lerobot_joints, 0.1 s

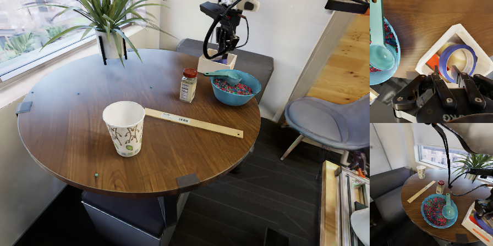R joints -22 33 2 -71 -2 104 107, 671 -254 82, -2 0 -100, 79 -61 -2, 33. Camera 422 506 390, 33 -67 -66, -85 -52 10
{"j1.pos": -21.8, "j2.pos": 33.5, "j3.pos": 1.9, "j4.pos": -71.5, "j5.pos": -2.1, "j6.pos": 103.7, "j7.pos": 106.6, "grip.pos": 37}

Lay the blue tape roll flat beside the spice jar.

{"j1.pos": -22.0, "j2.pos": 32.7, "j3.pos": 1.9, "j4.pos": -76.4, "j5.pos": -1.9, "j6.pos": 109.2, "j7.pos": 106.3, "grip.pos": 38}
